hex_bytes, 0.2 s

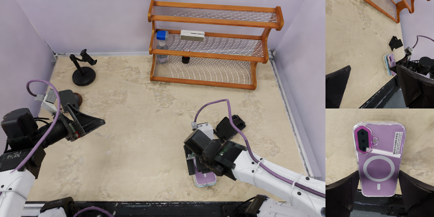R 127 747 170, -7 94 34, 98 1 18, 75. L -232 591 268, 64 35 68, 61 -78 -17, 92. Camera 802, -2 88 48, 100 2 0

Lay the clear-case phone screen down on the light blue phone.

8037FD7FD8007F9803758800800800800800800014
